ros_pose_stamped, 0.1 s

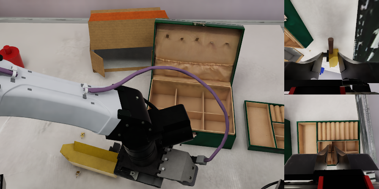R 247 -400 25, 76 -11 -64, -12 -99 2, 18. L 125 14 65, 24 -12 -96, -92 29 -26, 51. Camera -246 -5 699, 67 0 -74, 1 -100 1
right_pose: {position: {x: 0.2472, y: -0.4004, z: 0.0247}, orientation: {x: 0.904, y: -0.051, z: 0.422, w: 0.037}}
right_gripper: {position: 0.0183}
left_pose: {position: {x: 0.1249, y: 0.0139, z: 0.0646}, orientation: {x: -0.583, y: 0.801, z: -0.120, w: 0.061}}
left_gripper: {position: 0.0506}

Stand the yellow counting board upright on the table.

right_gripper: {position: 0.0196}
left_pose: {position: {x: 0.1221, y: 0.0216, z: 0.0685}, orientation: {x: -0.580, y: 0.803, z: -0.125, w: 0.057}}
left_gripper: {position: 0.0505}
